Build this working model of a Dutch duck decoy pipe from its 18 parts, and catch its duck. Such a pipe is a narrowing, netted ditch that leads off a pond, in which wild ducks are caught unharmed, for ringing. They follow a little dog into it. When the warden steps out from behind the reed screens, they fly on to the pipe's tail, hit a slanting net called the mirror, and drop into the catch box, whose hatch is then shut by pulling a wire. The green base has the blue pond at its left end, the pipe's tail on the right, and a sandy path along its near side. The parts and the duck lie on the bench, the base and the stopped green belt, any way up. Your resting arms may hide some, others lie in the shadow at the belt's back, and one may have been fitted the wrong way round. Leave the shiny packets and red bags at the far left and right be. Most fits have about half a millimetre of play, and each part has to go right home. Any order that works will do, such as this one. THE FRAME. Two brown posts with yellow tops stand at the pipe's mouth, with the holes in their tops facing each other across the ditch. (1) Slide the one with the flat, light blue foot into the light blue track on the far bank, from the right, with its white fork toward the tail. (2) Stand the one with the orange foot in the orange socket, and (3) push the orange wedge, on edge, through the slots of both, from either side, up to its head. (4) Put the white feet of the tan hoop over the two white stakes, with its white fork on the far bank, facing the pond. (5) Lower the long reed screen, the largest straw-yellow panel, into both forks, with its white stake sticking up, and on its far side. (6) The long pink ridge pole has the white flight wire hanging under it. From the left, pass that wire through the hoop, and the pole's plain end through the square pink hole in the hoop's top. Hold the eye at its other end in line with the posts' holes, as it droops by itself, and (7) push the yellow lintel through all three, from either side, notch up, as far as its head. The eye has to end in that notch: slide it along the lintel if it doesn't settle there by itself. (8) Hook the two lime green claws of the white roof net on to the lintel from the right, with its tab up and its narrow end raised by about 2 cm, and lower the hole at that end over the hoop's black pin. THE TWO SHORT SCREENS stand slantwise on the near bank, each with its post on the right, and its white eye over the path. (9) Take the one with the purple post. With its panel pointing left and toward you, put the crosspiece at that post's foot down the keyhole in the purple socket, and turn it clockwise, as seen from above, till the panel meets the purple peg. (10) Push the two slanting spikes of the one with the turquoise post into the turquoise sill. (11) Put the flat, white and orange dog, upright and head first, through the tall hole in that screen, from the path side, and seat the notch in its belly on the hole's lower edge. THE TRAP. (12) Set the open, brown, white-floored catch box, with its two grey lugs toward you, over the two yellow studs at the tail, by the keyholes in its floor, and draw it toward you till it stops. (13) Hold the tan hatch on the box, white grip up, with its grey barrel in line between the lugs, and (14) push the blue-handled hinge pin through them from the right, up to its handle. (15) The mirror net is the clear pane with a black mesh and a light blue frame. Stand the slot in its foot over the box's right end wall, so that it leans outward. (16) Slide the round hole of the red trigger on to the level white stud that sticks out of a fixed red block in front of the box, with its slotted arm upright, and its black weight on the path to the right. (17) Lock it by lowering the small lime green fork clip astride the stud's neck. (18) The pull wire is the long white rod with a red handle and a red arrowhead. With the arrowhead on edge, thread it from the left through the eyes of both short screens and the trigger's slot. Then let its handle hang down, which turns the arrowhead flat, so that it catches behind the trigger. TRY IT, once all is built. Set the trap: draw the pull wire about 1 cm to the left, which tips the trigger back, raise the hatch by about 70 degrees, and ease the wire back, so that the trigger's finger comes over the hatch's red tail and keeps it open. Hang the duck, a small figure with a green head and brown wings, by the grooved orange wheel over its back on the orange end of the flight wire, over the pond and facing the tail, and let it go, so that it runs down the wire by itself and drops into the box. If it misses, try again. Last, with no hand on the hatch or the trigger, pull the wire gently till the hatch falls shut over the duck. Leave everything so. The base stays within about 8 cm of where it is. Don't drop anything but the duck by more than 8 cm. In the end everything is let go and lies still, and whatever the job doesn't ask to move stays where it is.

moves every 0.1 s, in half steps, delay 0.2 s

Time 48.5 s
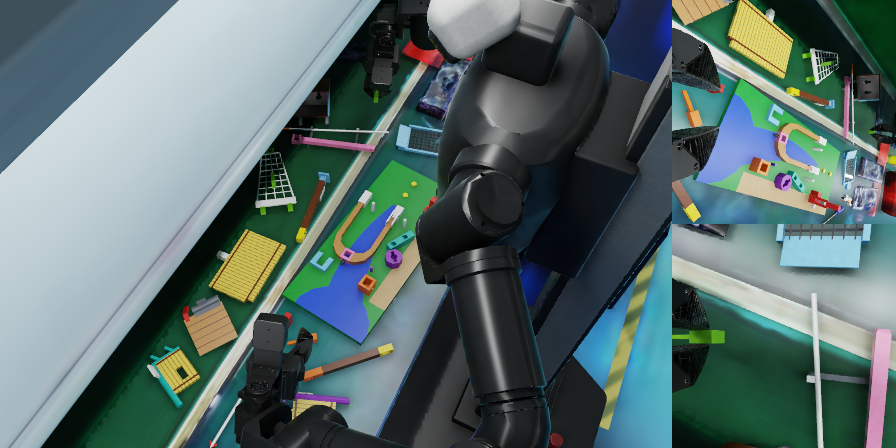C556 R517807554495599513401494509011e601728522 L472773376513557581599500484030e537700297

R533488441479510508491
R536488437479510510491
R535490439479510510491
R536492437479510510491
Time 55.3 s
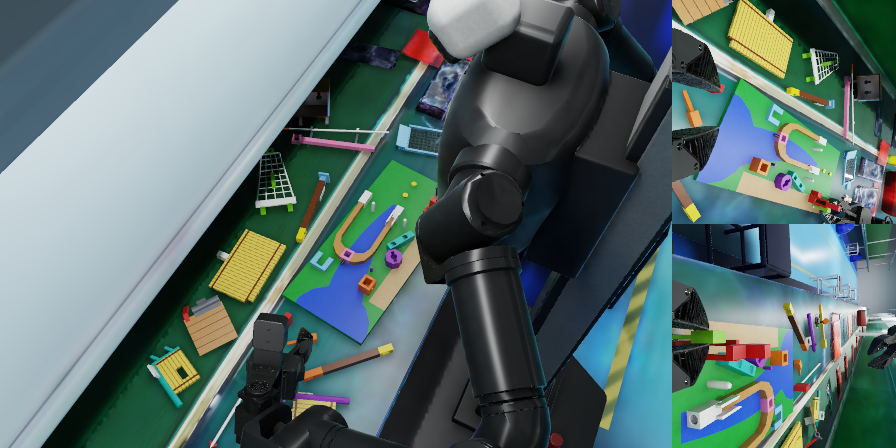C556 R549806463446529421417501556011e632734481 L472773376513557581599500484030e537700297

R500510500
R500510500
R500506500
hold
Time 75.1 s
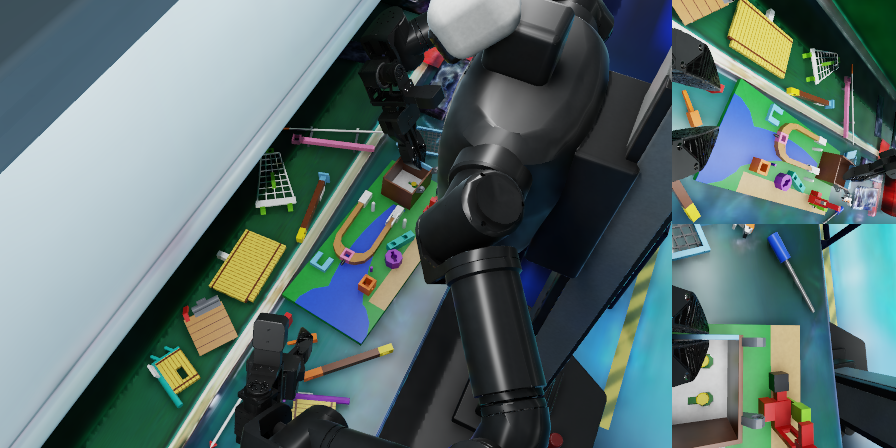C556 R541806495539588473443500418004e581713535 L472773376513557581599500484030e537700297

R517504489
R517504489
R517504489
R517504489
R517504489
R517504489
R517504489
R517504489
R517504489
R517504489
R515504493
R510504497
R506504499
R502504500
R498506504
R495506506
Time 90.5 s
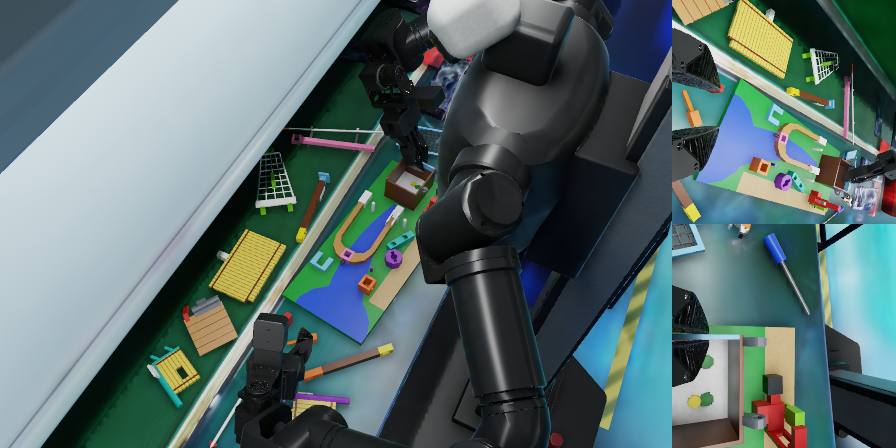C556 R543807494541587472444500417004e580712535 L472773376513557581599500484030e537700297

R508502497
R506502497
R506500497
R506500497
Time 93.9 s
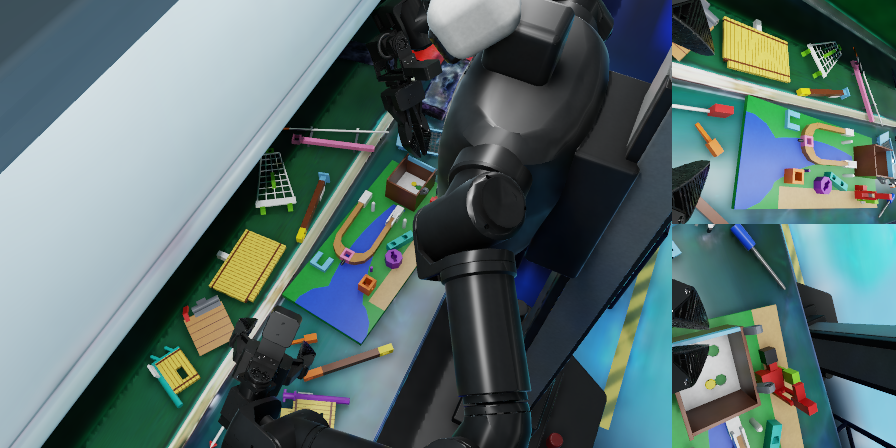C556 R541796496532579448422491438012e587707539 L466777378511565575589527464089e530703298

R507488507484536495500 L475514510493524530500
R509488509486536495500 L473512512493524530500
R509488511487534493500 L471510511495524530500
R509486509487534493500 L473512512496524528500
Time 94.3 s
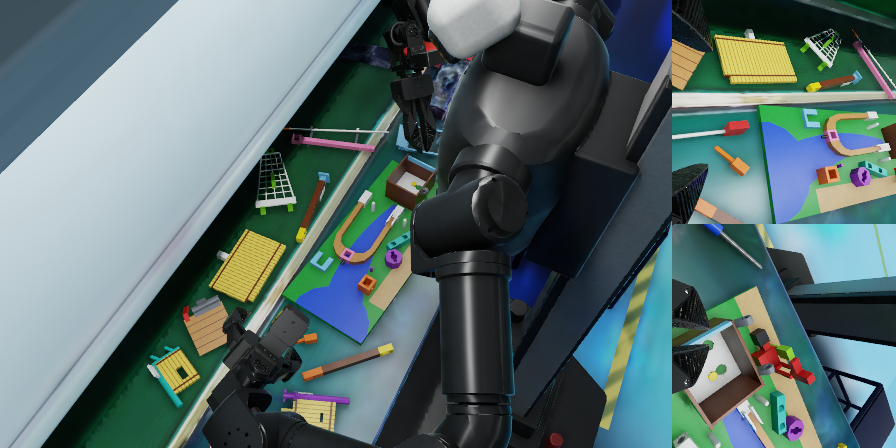C556 R542794497519571433409488461012e594704539 L461780380509570571574543449091e524704299

R507486509487534493500 L473514512494524528500
R511486509487534491500 L473512512493526530500
R511484509487536491500 L473512514493526530500
R513482511489534493500 L473512514494524528500
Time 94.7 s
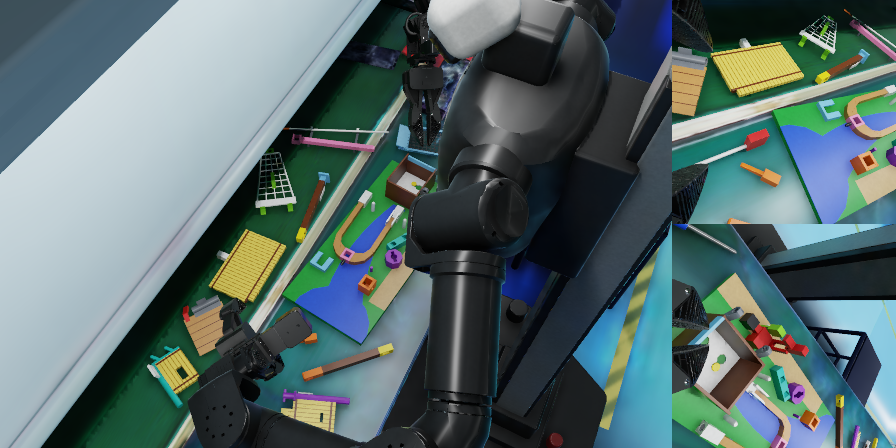C556 R542790499504564423402489486012e600700540 L456783382506574567554554435091e517705301

R511482511489534493500 L473510514496526528500
R509480511489536491500 L473510514496526528500
R511480511491536491500 L473512514494526528500e474516518
R511478511491534491500 L473512516496526528500e478518518
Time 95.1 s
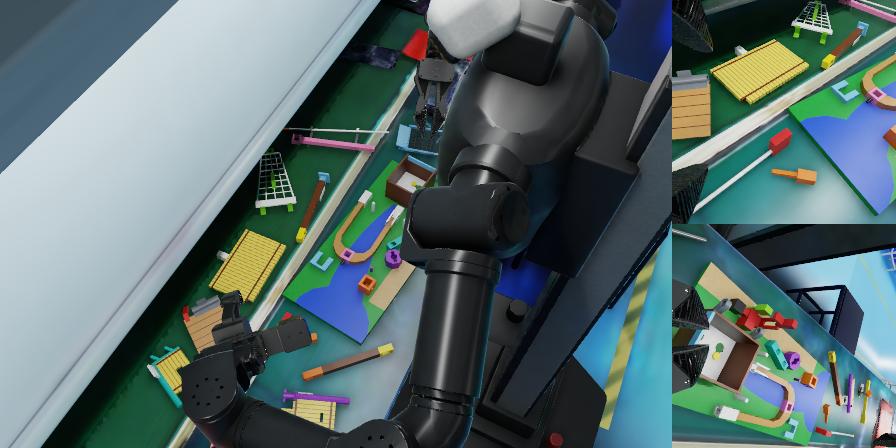C556 R543786502486557419401494512012e607695540 L450785384502578563528560425091e511706304

R513478513491534491500 L472510518498526526500
R511478515493536491500 L475510516496526526500
R513478515497536492500 L475510516496526528500
R511478515497536492500 L474510518496526528500
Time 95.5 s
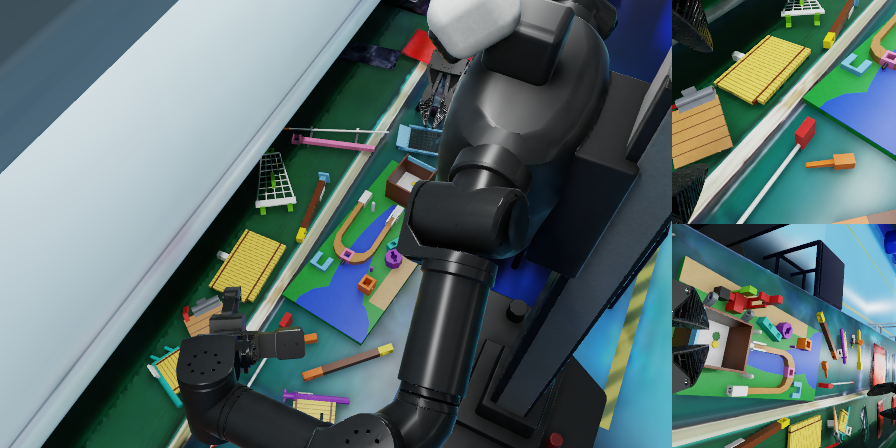C556 R544781505468553422407500538012e614686540 L445788387497580559501559420091e506709307

R510478519501536494500 L478510518496528526500
R512480521504536496500 L478510518498528526500
R501478532508530499500 L478510518498528526500
R488478541510524499500e500452496 L480512518498528526500
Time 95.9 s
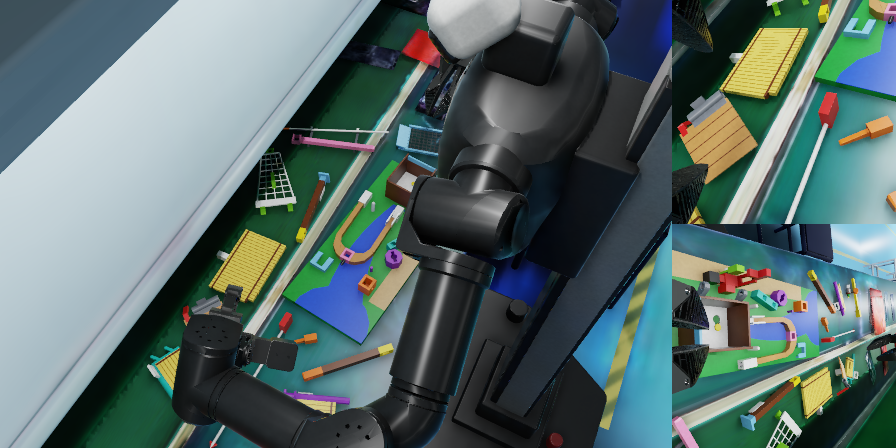C556 R544776509450555433421503561012e620675538 L439791389492582557474554420091e503710309

R488486527506512501500e494472501 L478510518498528526500
R497496506 L480512516496528526500
L481512514496528526500
L483514515498528526500
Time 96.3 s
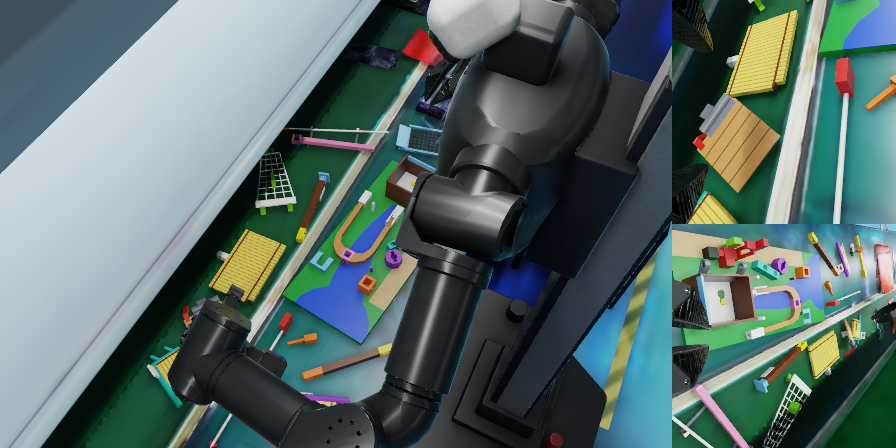C556 R543773515442558443430500571012e621667537 L434794392488581557449545426091e500711311

L483514513498528526500
L487516511498528526500
L493510507499518514500
L495510506499516512500
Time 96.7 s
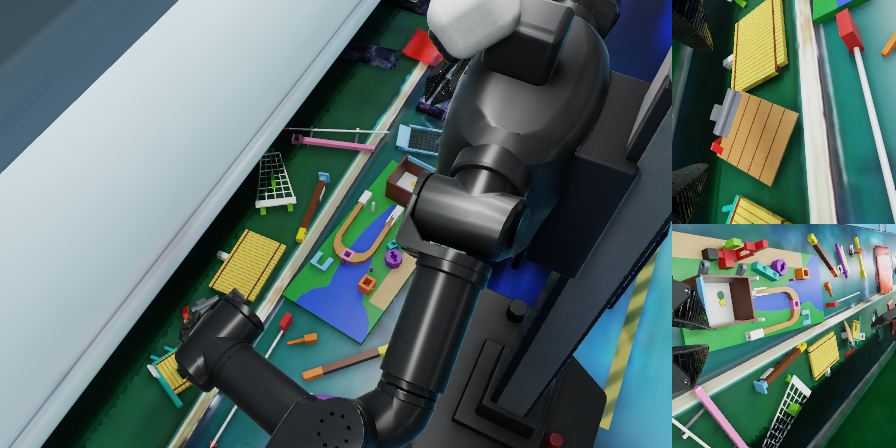C556 R543773515442558442430500571012e621667537 L429797394484579559428531438091e499710311

L488508503499516516500
L492510503499516514500
L496508502497510508500
L494506499497508508500
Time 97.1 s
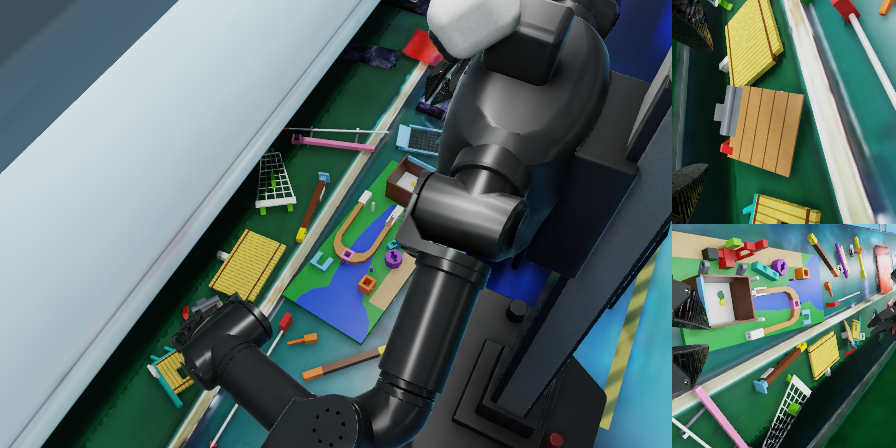C556 R543773515442558443430500571012e621667537 L428798396482578560418522447091e499710311

L492506501499510510500
L492508501499512510500
L492508501499512510500
L494506503501510510500
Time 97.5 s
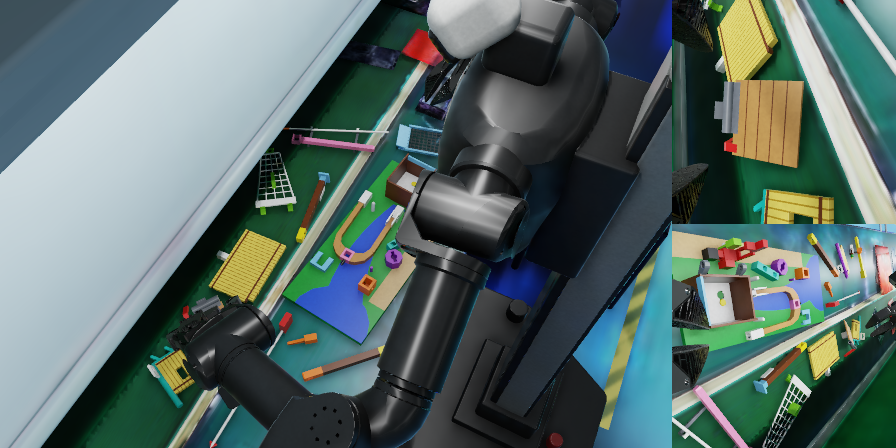C556 R543773515442558443430500571012e621667537 L426799396482577561413516453091e498710312

L498506500500506504500
L502506498
hold
hold
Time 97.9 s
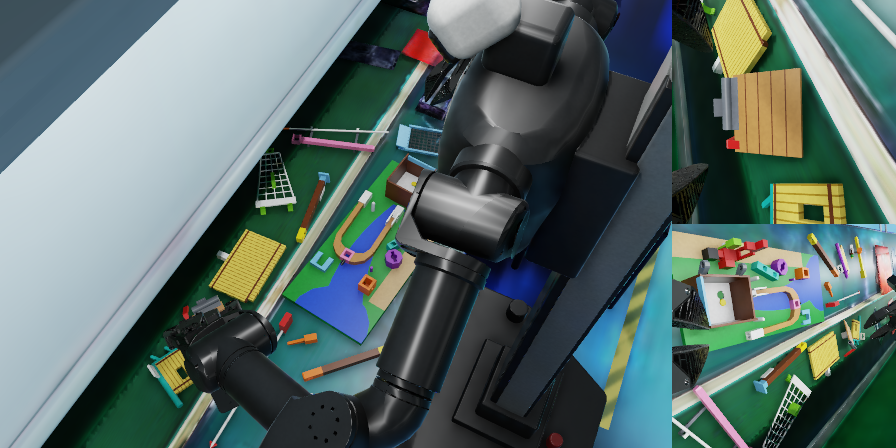C556 R543773515442558443430500571012e621667537 L425800396481576562410511459091e498710312

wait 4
L499528506498498496500
L499550512497498492500
L503552516497500490500
L499526510
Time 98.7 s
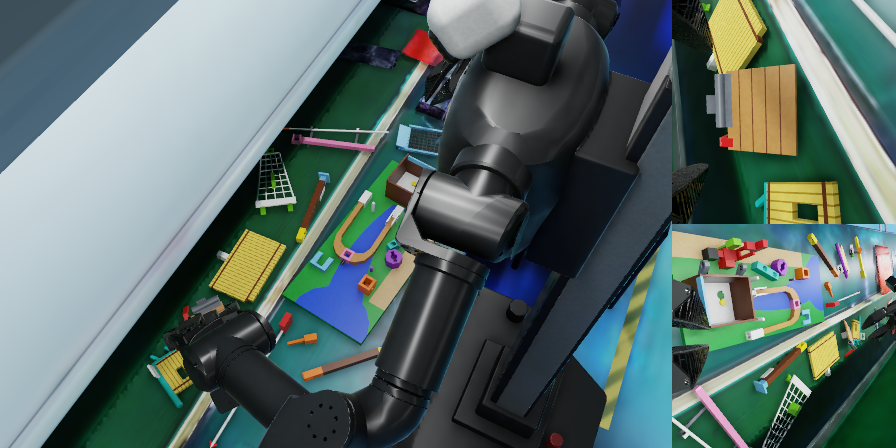C556 R543773515442558443430500571012e621667537 L425804396483578561410512458091e497712314

L497520508498500498500
L497524508498500498500
L499526510
L499522506500500496500
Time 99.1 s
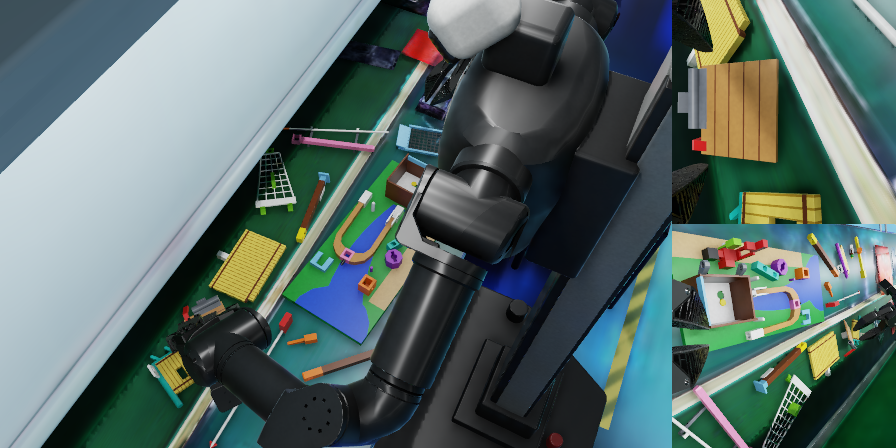C556 R543773515442558443430500571012e621667537 L425811398486579559410515458091e496717319

L497514506
L495510506
L497510506
L500512504
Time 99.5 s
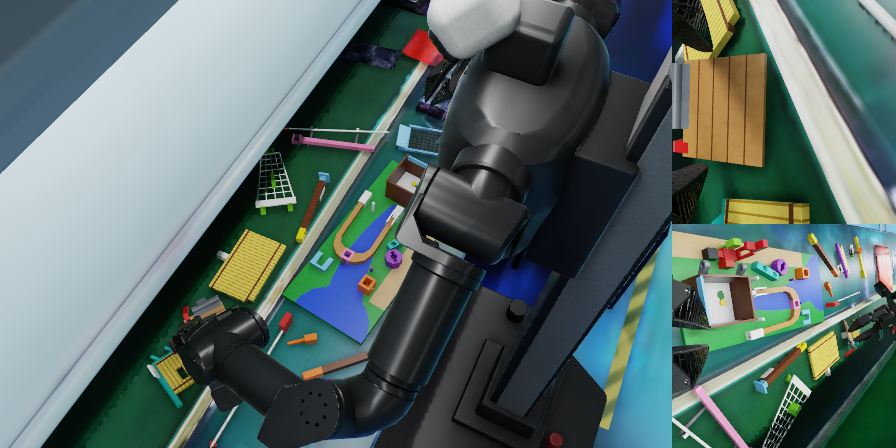C556 R543773515442558443430500571012e621667537 L425815399487580559411517458091e495720322

L500510504
L500510504
L500506504
L500502502
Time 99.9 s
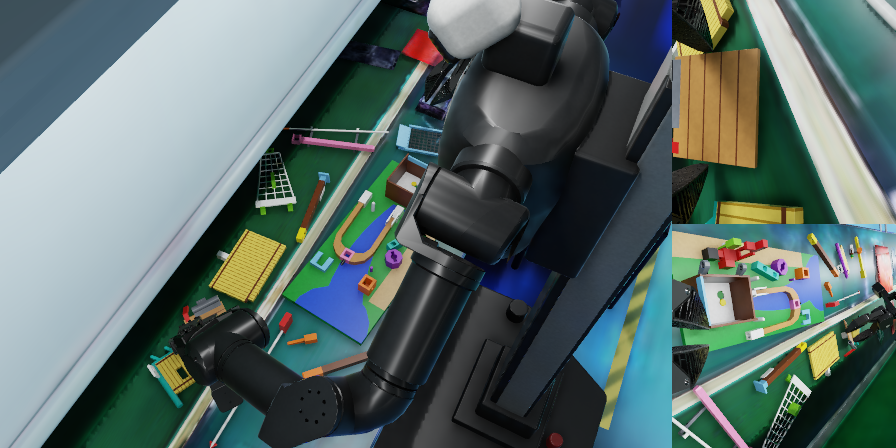C556 R543773515442558443430500571012e621667537 L425817400487580559411517458091e495721323

hold
L498500502500500500494
L498500502500500500494
L500500500500500500495
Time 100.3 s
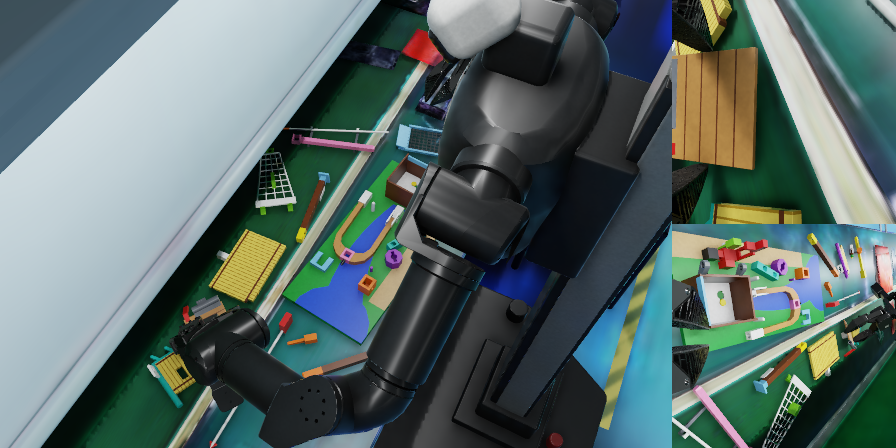C556 R543773515442558443430500571012e621667537 L424817400487580559411517458091e495722324

hold
hold
hold
hold
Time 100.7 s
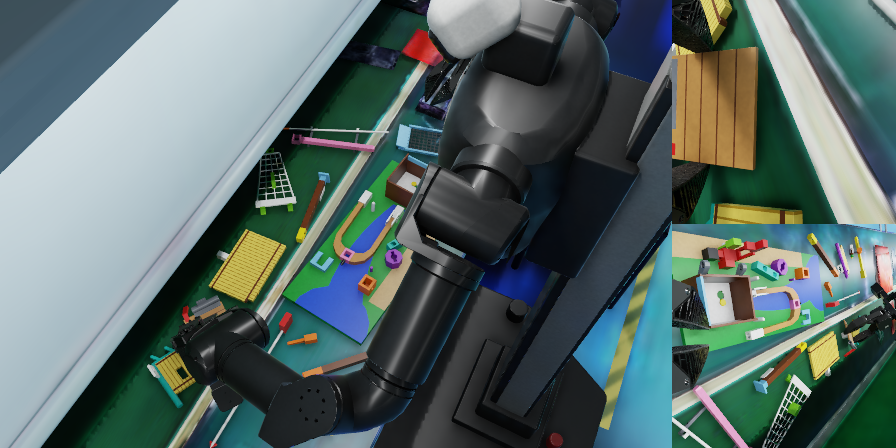C556 R543773515442558443430500571012e621667537 L424817401488580559411517458086e495722324

L500500500500500500488
L500500500500500500488
L500500500500500500489
L500500500500500500489
L500500500500500500489
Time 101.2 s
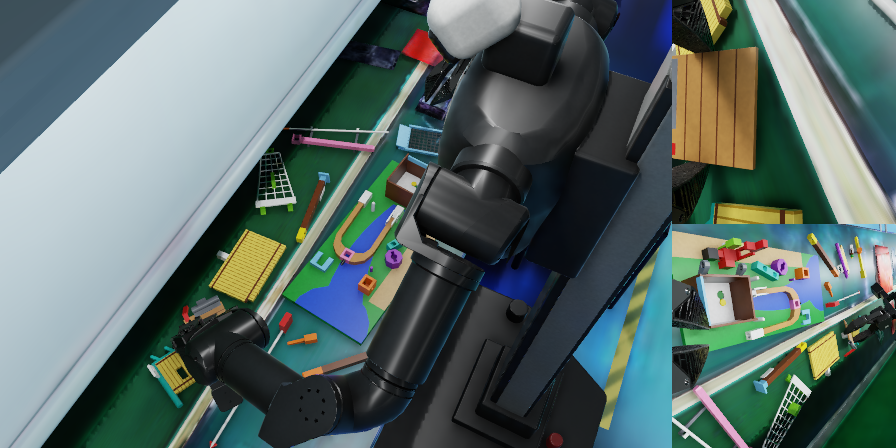C556 R543773515442558443430500571012e621666537 L424817401488580559411517458085e495722324

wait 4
R495474486500500500512
R488448473500500500512
R483434466500500500510
R486456477
R486458475502492496500
